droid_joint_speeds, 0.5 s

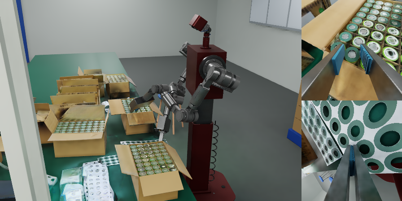R joints 129 -109 2 66 23 -59 -64, 291 114 16, 26 45 -85, -37 -77 -52, 0. L joints -113 -104 153 -88 -6 64 -12, 446 -81 171, 40 -61 -68, -84 -55 0, 30. Camera 527 1774 917, -10 -93 -34, -99 10 0

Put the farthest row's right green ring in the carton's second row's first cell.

[0.00, 0.00, 0.00, 0.00, 0.00, 0.00, 0.00, 1.00, 0.01, 0.00, 0.00, -0.02, 0.02, -0.01, -0.01, 0.40]
